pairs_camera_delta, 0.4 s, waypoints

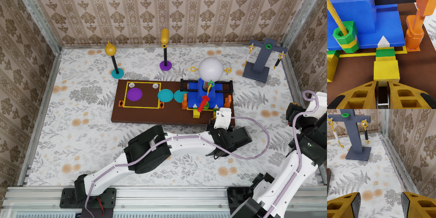R 462 -5 826, 25 -55 80, 96 22 -15, 43. L 217 49 1017, 6 -50 87, 100 7 -3, 9. Camera 959, -3 -50 -87

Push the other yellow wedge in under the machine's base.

R: grip=+1 | L: position x=+6 y=-8 z=+3 rotation rx=+0.3 ry=+2.0 rz=-1.3 grip=-1
